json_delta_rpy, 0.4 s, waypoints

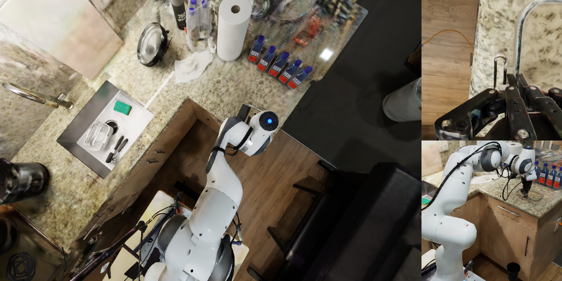R 748 30 215, 13 2 -99, 99 5 13, 4. Camera 503 132 1082, 8 6 -99, 51 -86 -1

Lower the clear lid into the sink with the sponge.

{"arm": {"position": {"x": -5.8, "y": 0.0, "z": 15.5}, "rotation": {"roll": -0.6, "pitch": 0.0, "yaw": -0.9}, "grip": 0.00}}
